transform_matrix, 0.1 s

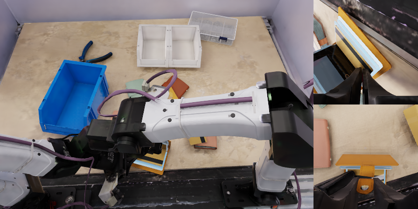R 135 -8 115, 58 -18 -79, -29 -96 1, 20. L 124 33 25, 2 -75 -66, -2 66 -75, 0. Camera -119 -15 702, 53 -2 -85, -4 -100 0
right matrix: 0.763 -0.286 0.580 0.135 -0.220 -0.958 -0.183 -0.008 0.608 0.012 -0.794 0.115; gripper: 0.020
left matrix: -1.000 -0.021 0.016 0.124 -0.025 0.663 -0.748 0.033 0.005 -0.749 -0.663 0.025; gripper: 0.000

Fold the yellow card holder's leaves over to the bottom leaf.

right matrix: 0.750 -0.281 0.599 0.137 -0.216 -0.960 -0.180 -0.008 0.625 0.006 -0.780 0.119; gripper: 0.016
left matrix: -1.000 -0.021 0.015 0.124 -0.025 0.663 -0.749 0.033 0.005 -0.749 -0.663 0.025
